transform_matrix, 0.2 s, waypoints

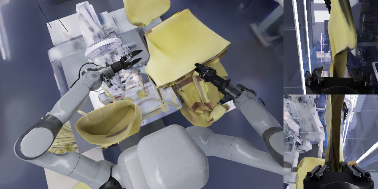R 345 -383 845, 90 44 -4, 4 1 100, 25. L 504 -150 849, 14 -99 -7, -1 7 -100, 78. Camera 120 9 1594, 24 -10 -97, -39 -92 0
right matrix: -0.440 0.037 0.897 0.345 0.898 0.006 0.440 -0.383 0.011 0.999 -0.036 0.845; gripper: 0.025
left matrix: -0.990 -0.006 0.138 0.504 -0.138 0.068 -0.988 -0.150 -0.003 -0.998 -0.068 0.849; gripper: 0.078

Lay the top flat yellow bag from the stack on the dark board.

right matrix: -0.435 0.042 0.899 0.345 0.900 0.002 0.435 -0.383 0.016 0.999 -0.039 0.845; gripper: 0.000
left matrix: -0.989 -0.015 0.144 0.508 -0.145 0.065 -0.987 -0.179 0.006 -0.998 -0.066 0.844; gripper: 0.079
